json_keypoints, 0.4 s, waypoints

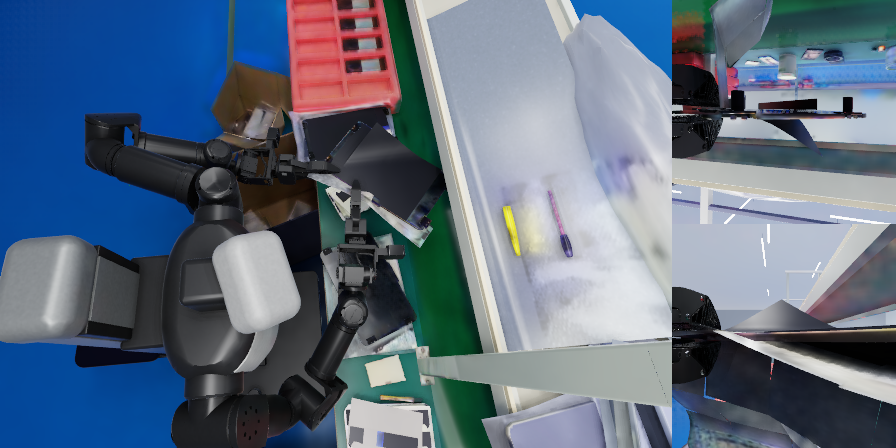R 323 313 312, 12 99 0, 0 0 -100, 9. L 272 358 313, 99 -13 -1, 1 -1 100, 8. Camera 226 -150 1214, 3 36 -93, 100 -9 0
{"right": {"points": [308.8, 194.0, 312.0, 323.2, 313.2, 326.3, 323.2, 313.1, 297.5]}, "left": {"points": [153.4, 373.8, 313.5, 272.5, 358.2, 326.6, 272.3, 358.4, 298.8]}}

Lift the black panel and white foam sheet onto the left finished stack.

{"right": {"points": [308.2, 193.4, 308.3, 322.3, 312.7, 338.8, 322.4, 312.4, 277.0]}, "left": {"points": [152.7, 377.8, 315.7, 271.8, 363.1, 325.0, 271.7, 363.2, 305.0]}}
